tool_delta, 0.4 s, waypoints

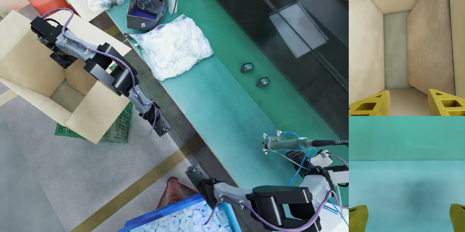R 573 790 -47, 38 88 29, 59 1 -80, 74. L -482 686 398, -49 86 13, 53 18 83, 32. Camera 857, 0 98 20, 100 0 0

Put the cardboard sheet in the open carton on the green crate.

done
